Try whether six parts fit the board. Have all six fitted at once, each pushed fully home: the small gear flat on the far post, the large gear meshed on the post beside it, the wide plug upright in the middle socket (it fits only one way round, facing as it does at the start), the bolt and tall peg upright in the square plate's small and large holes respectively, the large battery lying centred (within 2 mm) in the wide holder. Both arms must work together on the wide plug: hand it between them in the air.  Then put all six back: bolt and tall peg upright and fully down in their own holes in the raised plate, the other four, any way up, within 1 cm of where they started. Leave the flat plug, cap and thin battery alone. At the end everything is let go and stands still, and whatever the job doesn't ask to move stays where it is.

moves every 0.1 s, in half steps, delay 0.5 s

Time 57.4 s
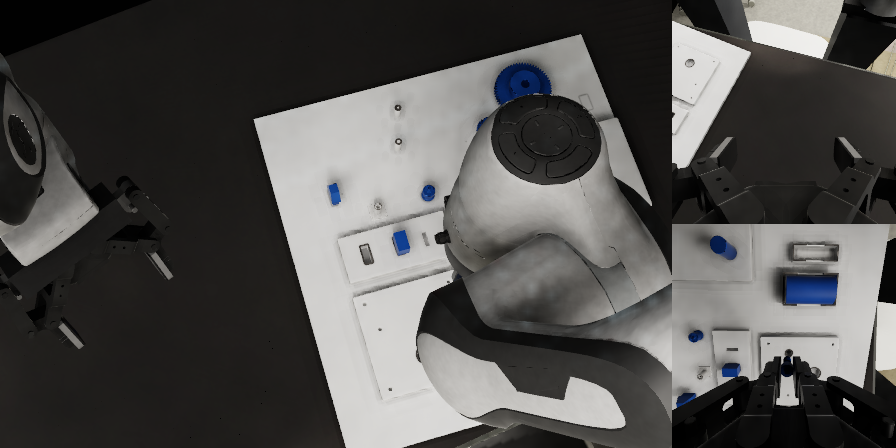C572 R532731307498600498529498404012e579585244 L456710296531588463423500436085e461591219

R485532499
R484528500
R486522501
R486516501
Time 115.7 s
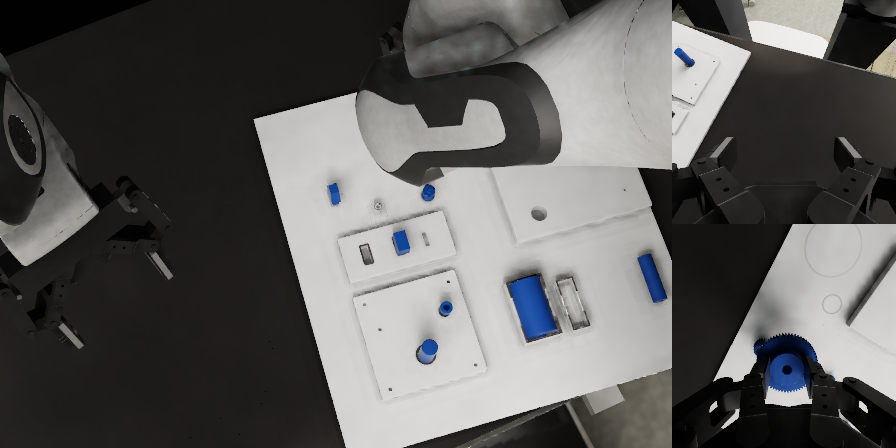C572 R523737355494600503572507431031e565596277 L456710296531588463423500436085e461591219

R485502485
R486502488
R493500492
R496500495
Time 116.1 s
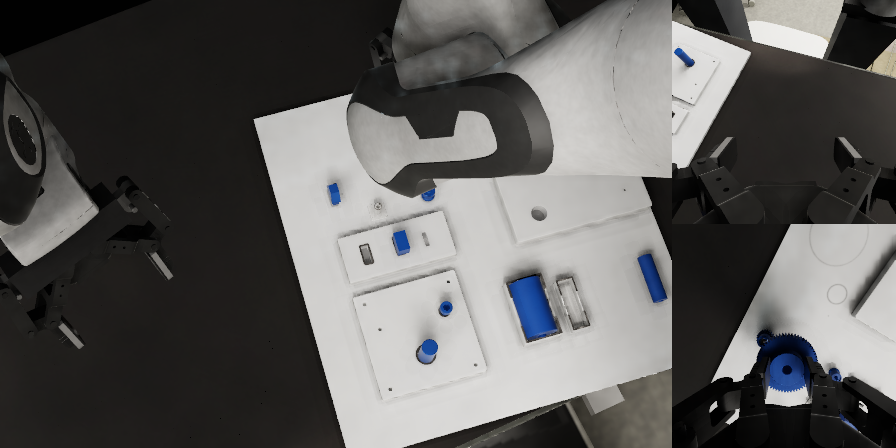C572 R521737353493600504572508431031e564596277 L456710296531588463423500436085e461591219

hold
hold
hold
R499506497498502499490
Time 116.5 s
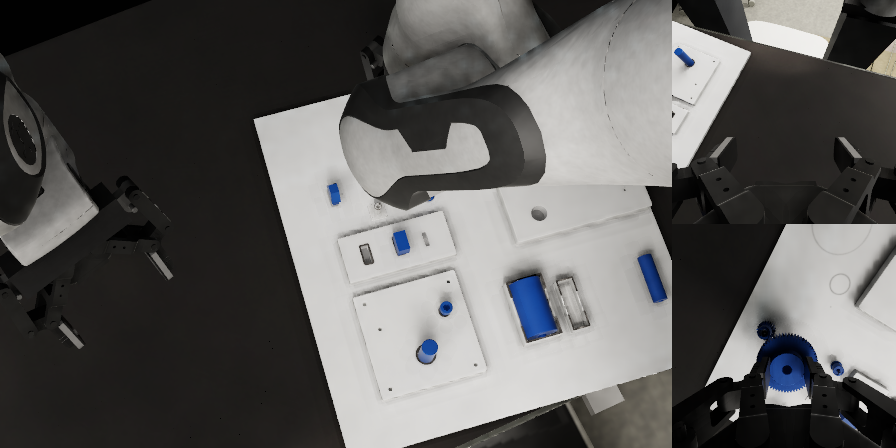C572 R519738352493600505572508431031e563596277 L456710296531588463423500436085e461591219

R497512496496502498490
R497514496496500495490
R498516499496500495490
R499512502497500494490
R501508507497500494490
R501504510498498495490
R502502513498498495490
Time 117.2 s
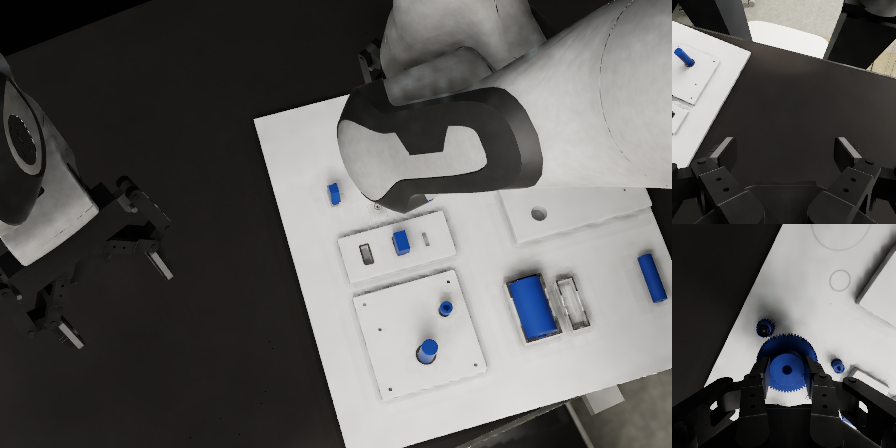C572 R518739351493600504571508430031e563596277 L456710296531588463423500436085e461591219

R504502514498498495490
R504502514497498494490
R506504510497498494490
R503504506498498495490
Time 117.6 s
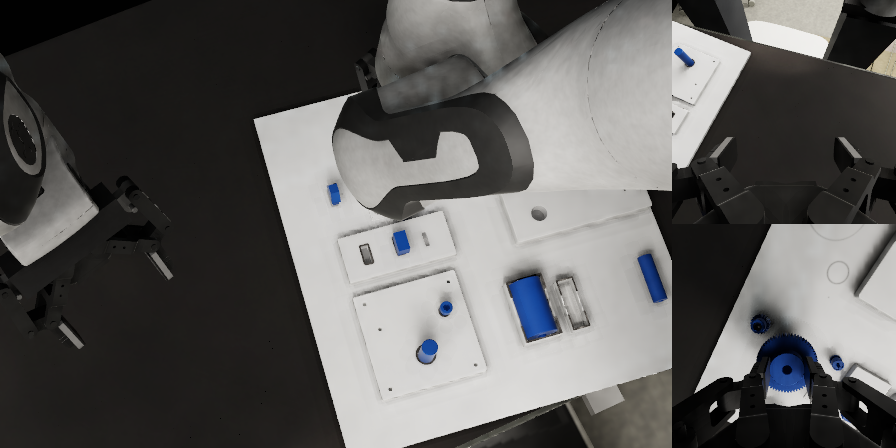C572 R518740350494600503571506430031e562597278 L456710296531588463423500436085e461591219

R501504503
R500504500
R499504497497500496490
hold
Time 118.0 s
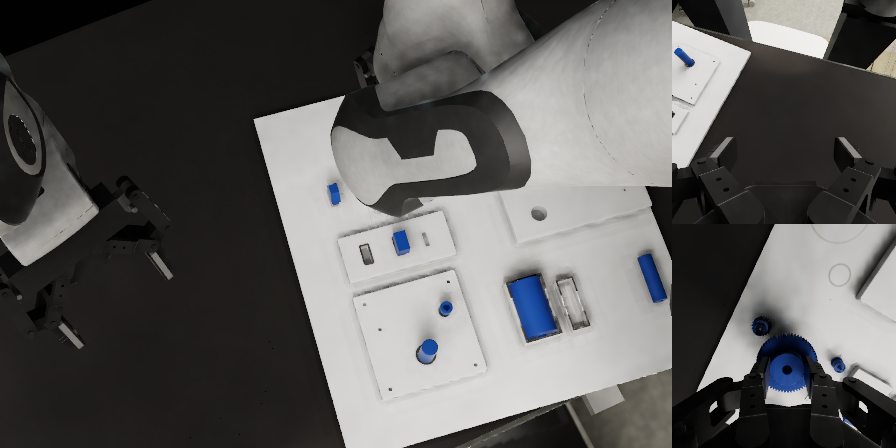C572 R518741351495600502571505430031e562597278 L456710296531588463423500436085e461591219

R500502500
R502504501
R502504501
R502504501
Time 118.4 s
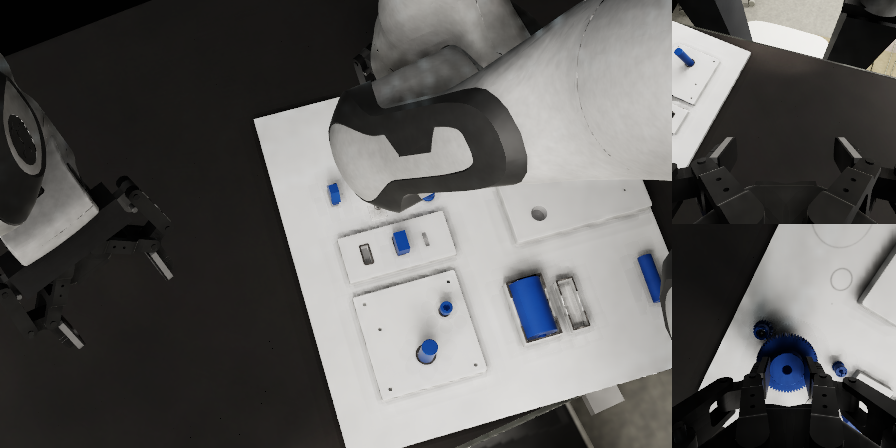C572 R518741351497600502572504430031e561598279 L456710296531588463423500436085e461591219

R500504500499500497490
hold
hold
R498502499
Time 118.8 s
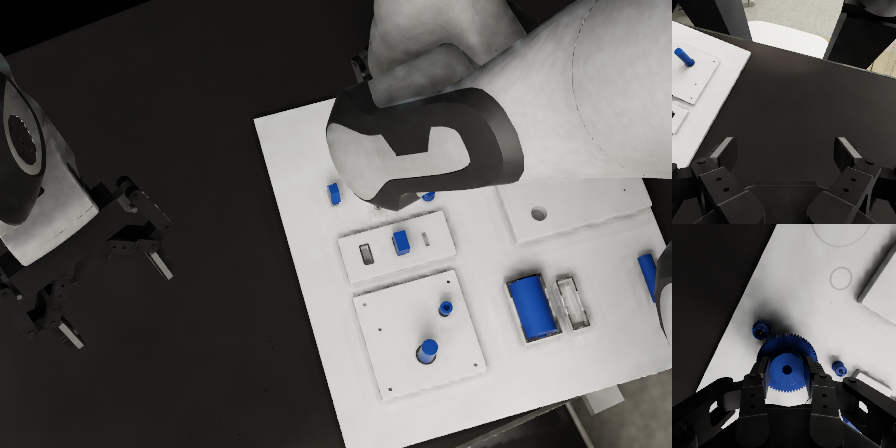C572 R518742351498600501572503430031e561598279 L456710296531588463423500436085e461591219

R500504500498500499490
R500504500
R500504500499500497490
R500504500
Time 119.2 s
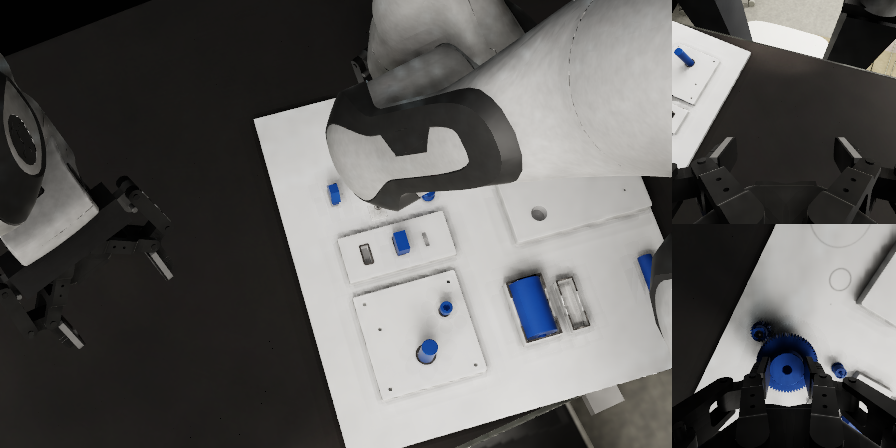C572 R518742351499600501572502430031e560598280 L456710296531588463423500436085e461591219

hold
R500504500498500499490
hold
R499504502499500497490
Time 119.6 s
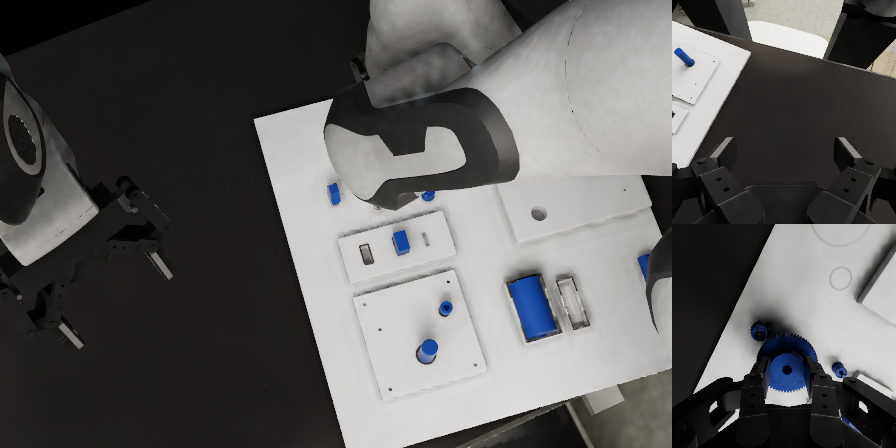C572 R518743351499600500572501430031e560599280 L456710296531588463423500436085e461591219

hold
R500504500
R498506499
R500506500
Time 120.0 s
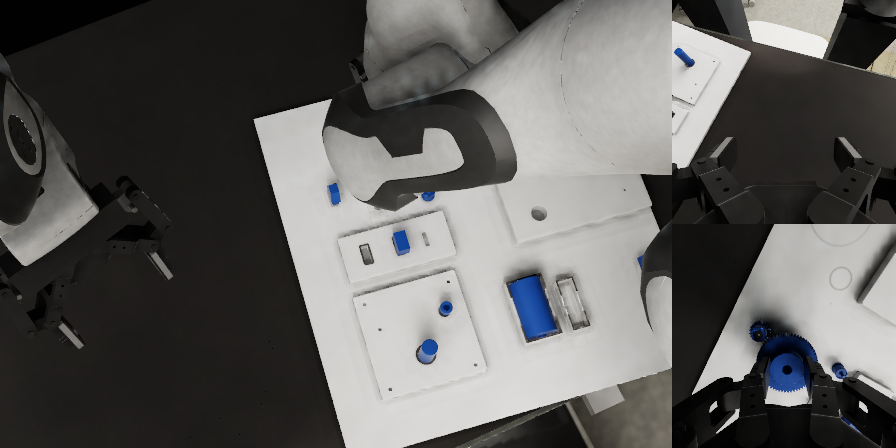C572 R518743351500600500572500430031e559599280 L456710296531588463423500436085e461591219

R500508500
R499508502
R499510502
R499512502
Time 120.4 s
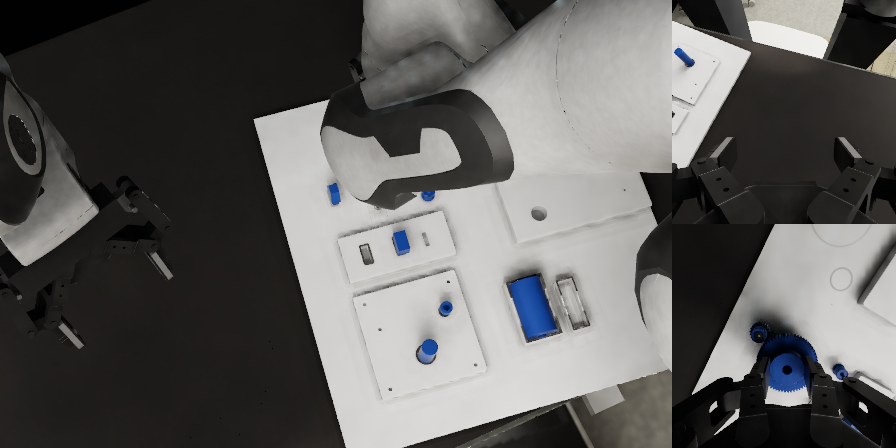C572 R518744351501600500572499430031e559600281 L456710296531588463423500436085e461591219

R499512502
R499512502
R499512502
R499514502
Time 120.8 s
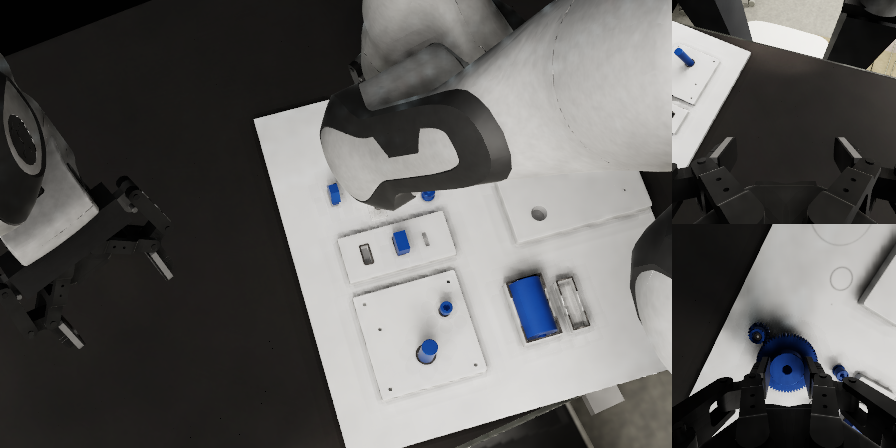C572 R518745351501600499572499430031e559600281 L456710296531588463423500436085e461591219

R499514502
R499514502
R499514502
R499516502
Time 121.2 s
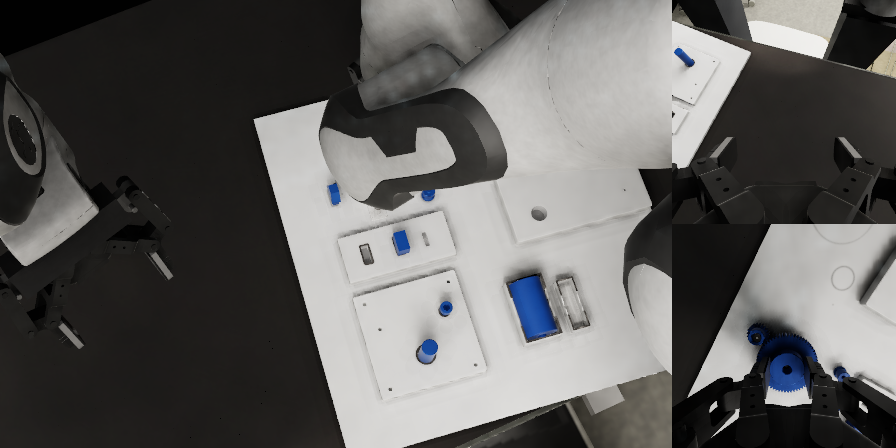C572 R518746351502600499572498430031e558601282 L456710296531588463423500436085e461591219

R499512502
R499510502
R499510502
R499510502
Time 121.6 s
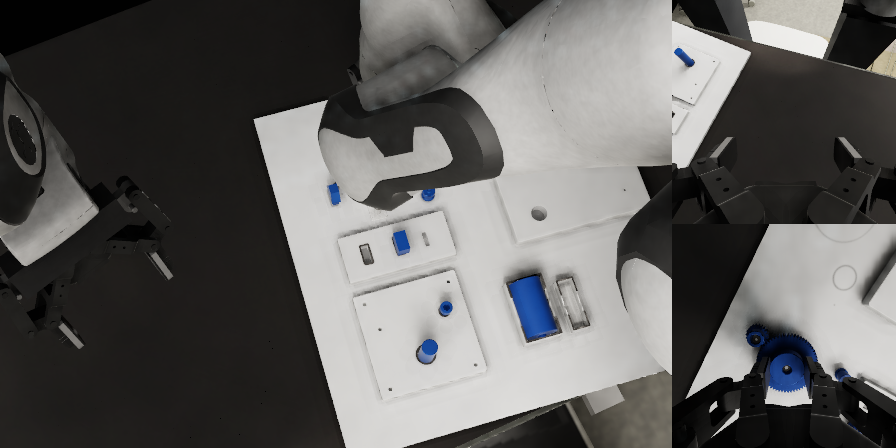C572 R518747351502600498572498430031e558601283 L456710296531588463423500436085e461591219

R499510502
R500510500
R501510498
R501510498
R500504500
R500498500
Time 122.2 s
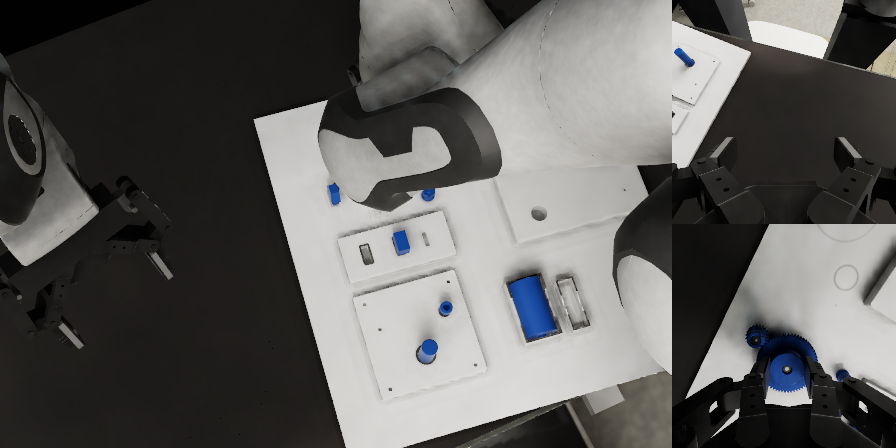C572 R518748351502600499572498430031e557602283 L456710296531588463423500436085e461591219

R500500500503500504515
R500500500503500504515
R500500500503500504515
R501498498501500503509
R501496498
R501494498
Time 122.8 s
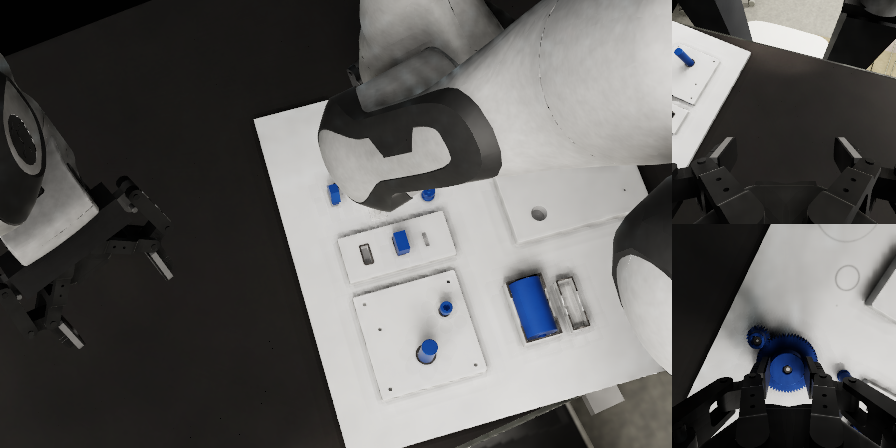C572 R518748352502600499572498430031e557602283 L456710296531588463423500436085e461591219

R502494496
R502496496
R503496495
R502496496
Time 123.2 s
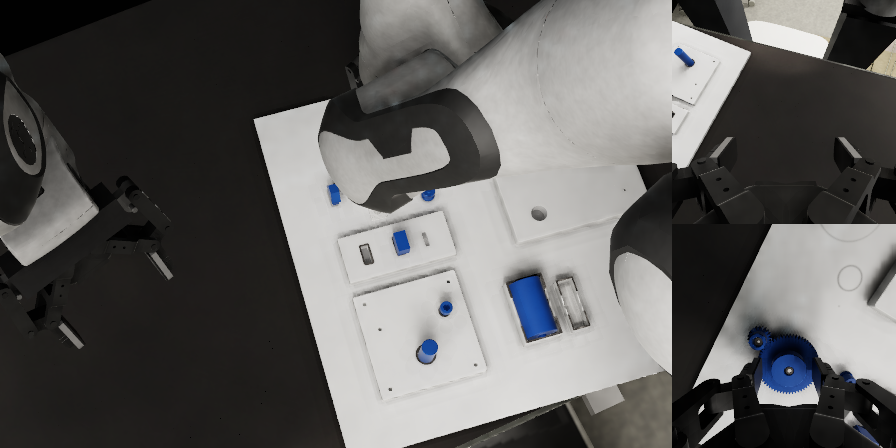C572 R518748352501600500572499430046e557602284 L456710296531588463423500436085e461591219

R500494496
R497482496
R497470496
R498452483499502502500
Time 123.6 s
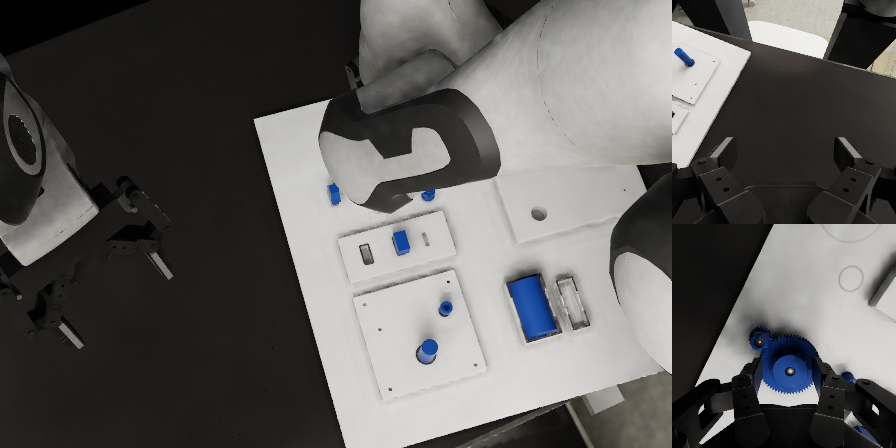C572 R518748352501600500572499430046e557602284 L456710296531588463423500436085e461591219

R501436469498506499500
R502446426498530499500
R504460388496556498500
R502478358496572498500
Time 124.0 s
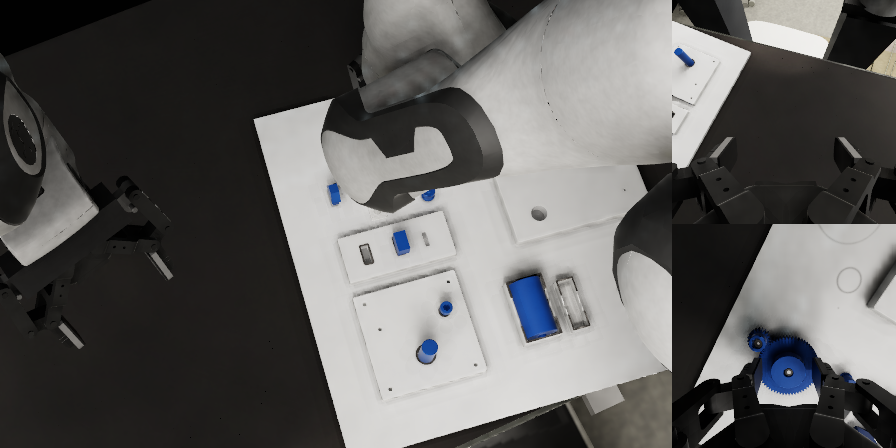C572 R518747352500600500572500430046e558601282 L456710296531588463423500436085e461591219

R501488343498580499500
R503502369501566498491
R505510398503550499491
R507508442502530501493
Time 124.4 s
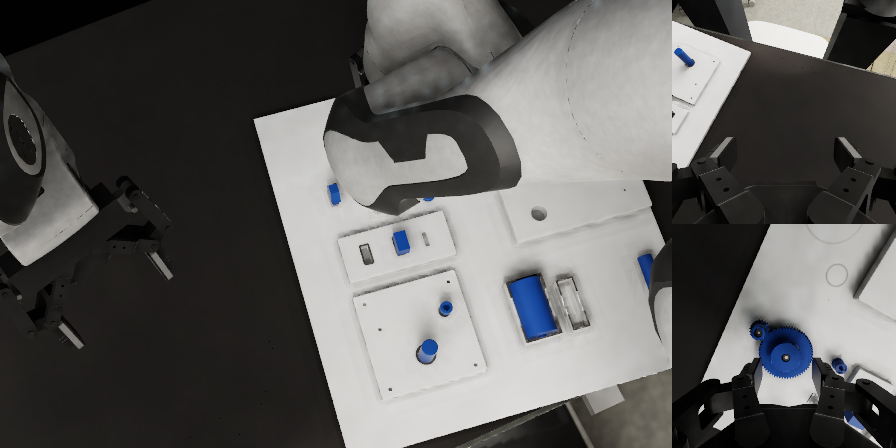C572 R518740347499600501563501423046e561597276 L456710296531588463423500436085e461591219

R504504475502518501500
R503498495502512501500
R499496502503508499500
R495494502501506498500
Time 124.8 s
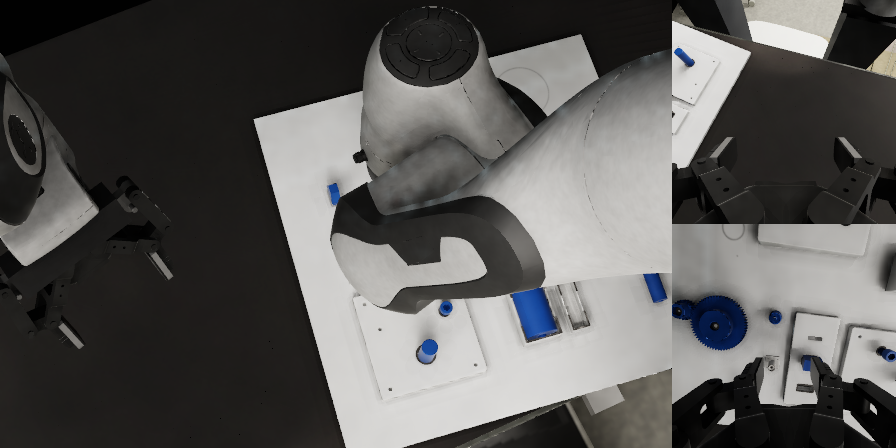C572 R517741326500600500535499406037e562592268 L456710296531588463423500436085e461591219

R496496500
R494496499
R496498500
hold
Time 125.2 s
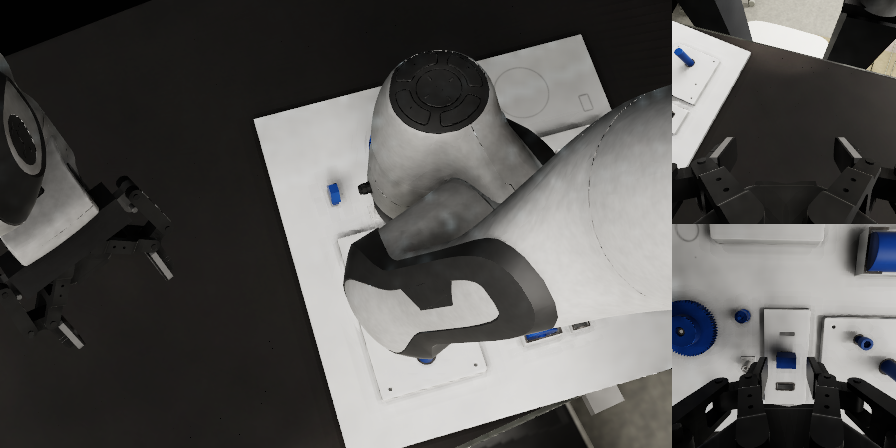C572 R519742323500600500529500404036e563591265 L456710296531588463423500436085e461591219

hold
hold
hold
hold
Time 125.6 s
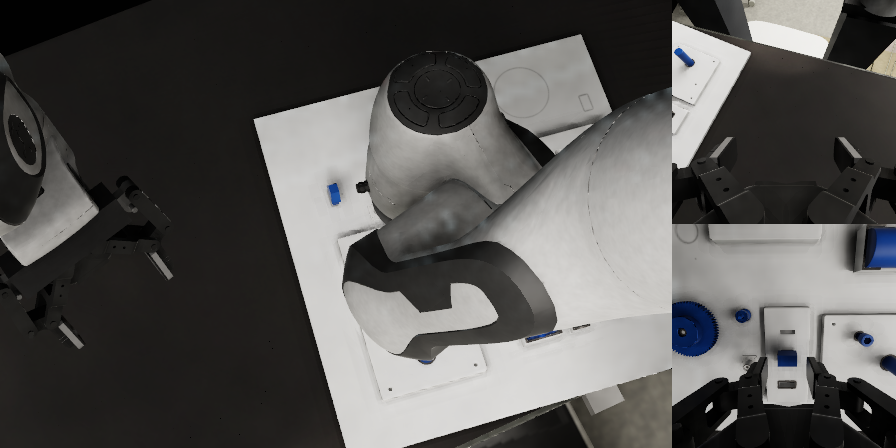C572 R518741323500600501527501404036e563591265 L456710296531588463423500436085e461591219

hold
hold
hold
hold
hold
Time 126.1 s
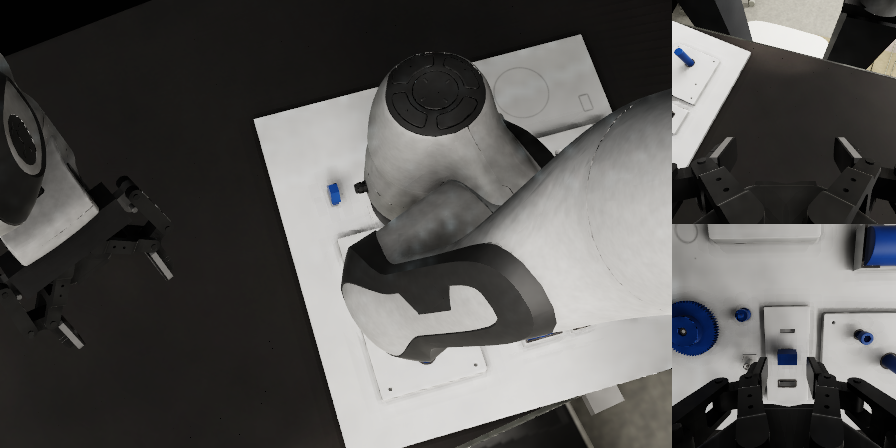C572 R518741323500600501527501404036e563591265 L456710296531588463423500436085e461591219

hold
hold
hold
R502508501
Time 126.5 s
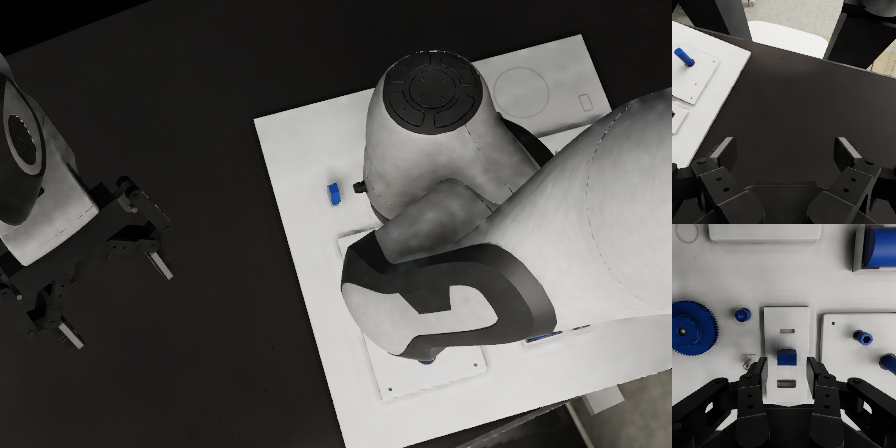C572 R518741323501600500528500404036e563591265 L456710296531588463423500436085e461591219

R502516501
R502516501
R502522501
R502526501
R499526502
R497528505
R496528507
R493526508
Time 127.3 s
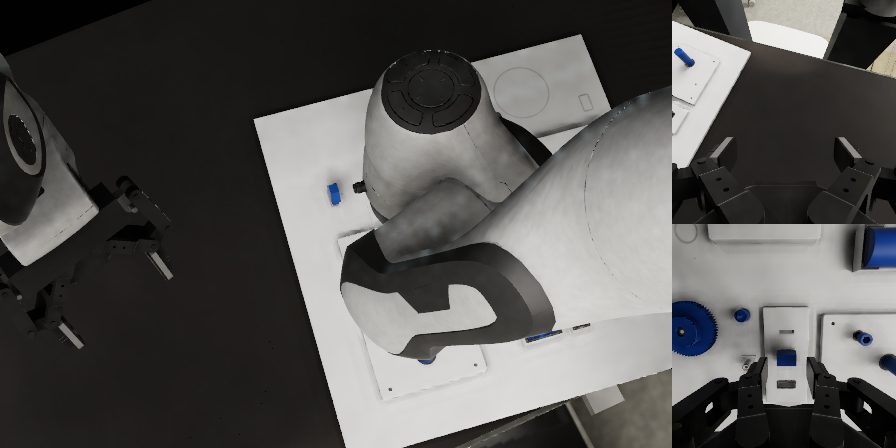C572 R518742323501600500528499404036e562591265 L456710296531588463423500436085e461591219

R493522508
R493518508
R493514508
R493510508504500505500
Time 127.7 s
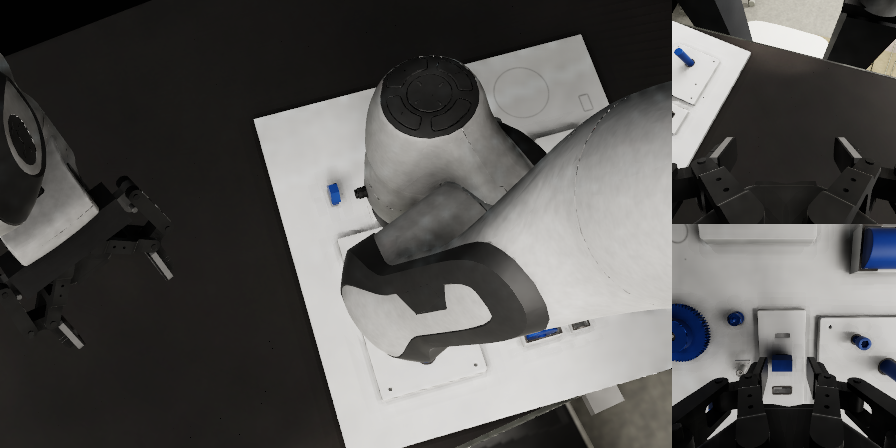C572 R519744322502600499528498404036e561592267 L456710296531588463423500436085e461591219

R493510508504500505500
R493510508
R495510504
R497508501
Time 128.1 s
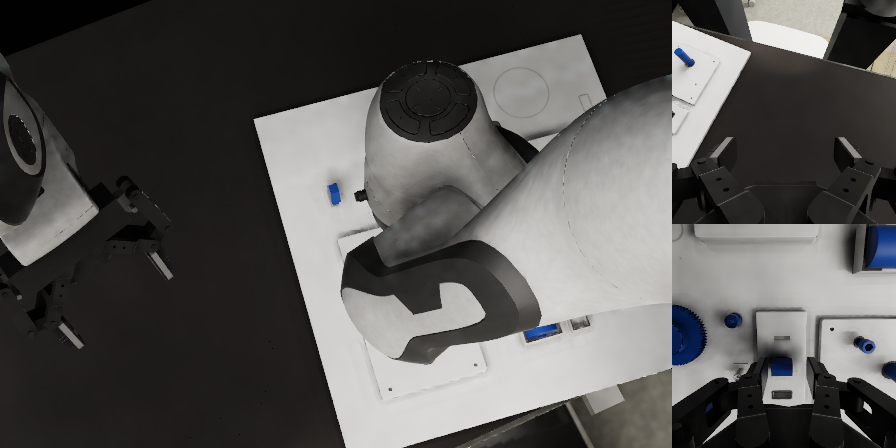C572 R519746322502600499528498404036e560593268 L456710296531588463423500436085e461591219

R498504499
hold
hold
hold
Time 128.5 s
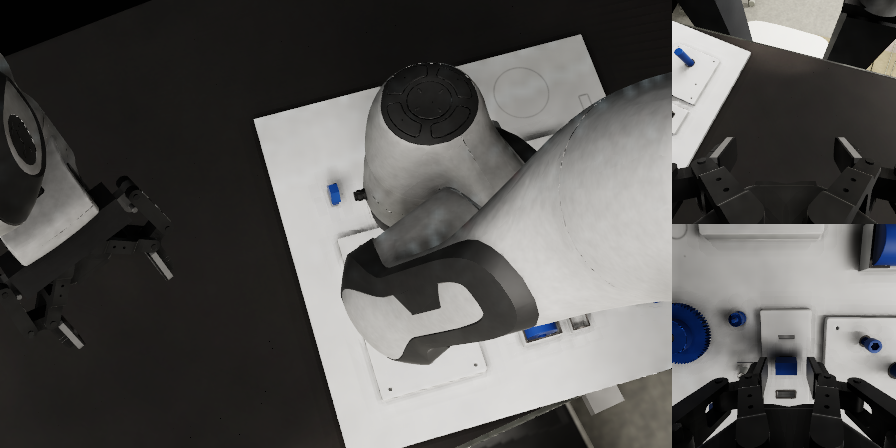C572 R518746323501600500528500404036e560593268 L456710296531588463423500436085e461591219

hold
hold
hold
hold
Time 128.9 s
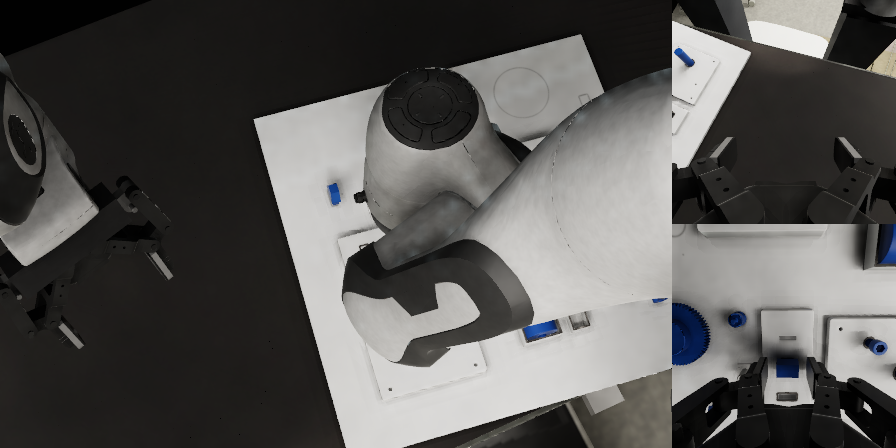C572 R518747323501600501528501404036e559594269 L456710296531588463423500436085e461591219

R502498501500500500464
R502498501500500500464
R500498500500500500466
R500498500500500500475
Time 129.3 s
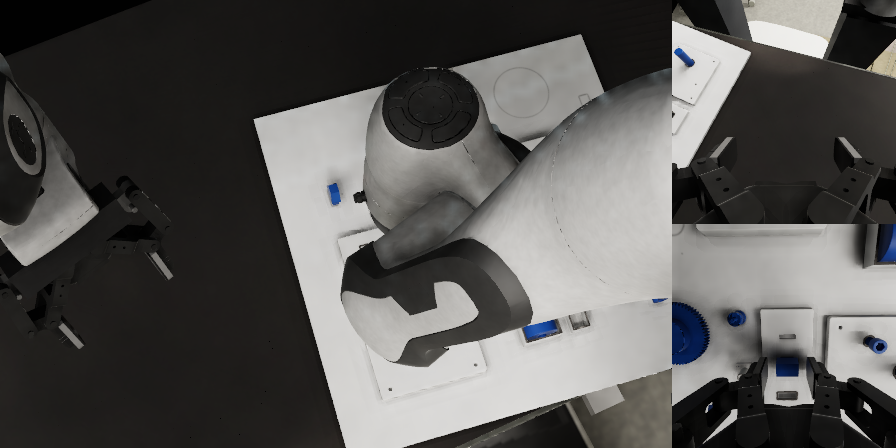C572 R518747323500600501527501404036e559594269 L456710296531588463423500436085e461591219

R501498498500500500481
R501498498500500500481
R501498498500500500481
hold
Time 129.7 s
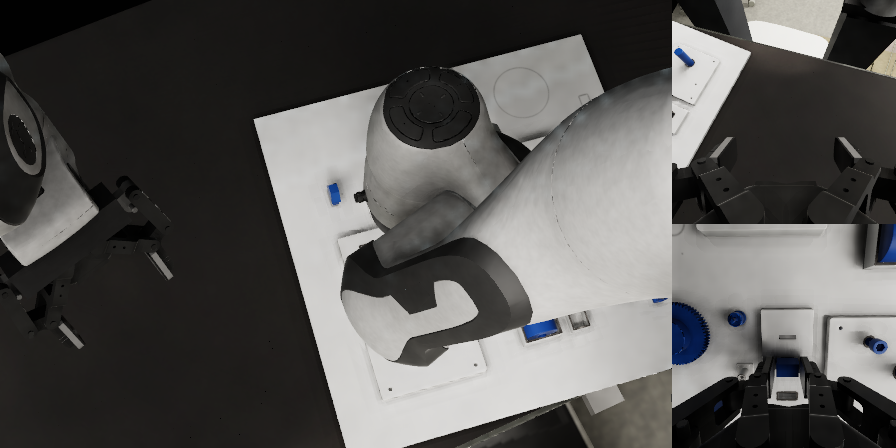C572 R518747323500600501527501404022e559594269 L456710296531588463423500436085e461591219

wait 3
R501490498
R501484498
R501476498
R501472498
R508452502
R516432509
R540438526
R565452540
